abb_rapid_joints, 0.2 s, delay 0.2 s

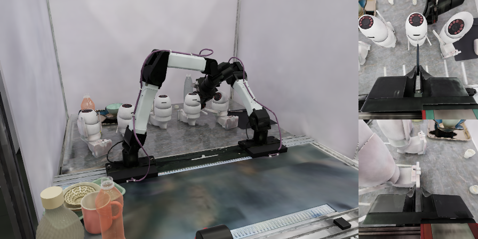R joints 3 145 115 -67 -72 -97, 456 -130 54, -8 95 -32, 100 9 0, 10. L joints -79 110 99 -57 -53 -62, 195 -89 196, 82 -7 -57, -9 -100 -1, 7. Camera -951 423 584, 88 -30 -37, -32 -95 0
T_ROB_R: MoveAbsJ [3.0,145.0,115.0,-66.8,-71.6,-96.8], vmax, fine, tool0;
T_ROB_R: g_MoveTo 10.0;
T_ROB_L: MoveAbsJ [-79.0,110.5,99.5,-57.3,-52.6,-62.3], vmax, fine, tool0;
T_ROB_L: g_MoveTo 7.0;

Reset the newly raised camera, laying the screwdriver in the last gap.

T_ROB_R: g_MoveTo 0.0;
T_ROB_L: MoveAbsJ [-78.1,110.6,99.6,-56.8,-51.9,-60.8], vmax, fine, tool0;
T_ROB_L: g_MoveTo 0.0;
